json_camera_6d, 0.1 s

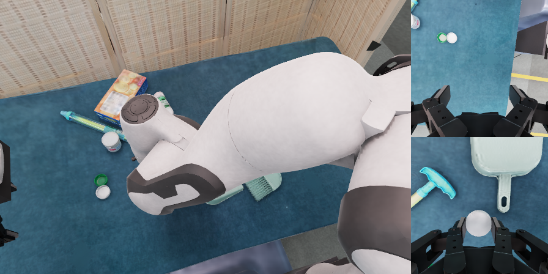R -116 109 794, 0 49 87, 50 75 -42, 36. L -360 139 531, 2 48 88, 33 82 -46, 85. Camera 840, 0 -49 -87
{"right": {"position": [-0.116, 0.109, 0.794], "rotation": [0.863, -0.442, 0.245, 0.505, 0.754, -0.420], "gripper": 0.036}, "left": {"position": [-0.360, 0.139, 0.531], "rotation": [0.942, -0.304, 0.142, 0.335, 0.823, -0.460], "gripper": 0.085}}

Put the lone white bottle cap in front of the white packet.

{"right": {"position": [-0.109, 0.103, 0.788], "rotation": [0.863, -0.441, 0.246, 0.505, 0.752, -0.423], "gripper": 0.012}, "left": {"position": [-0.360, 0.139, 0.531], "rotation": [0.942, -0.303, 0.142, 0.334, 0.823, -0.459], "gripper": 0.085}}
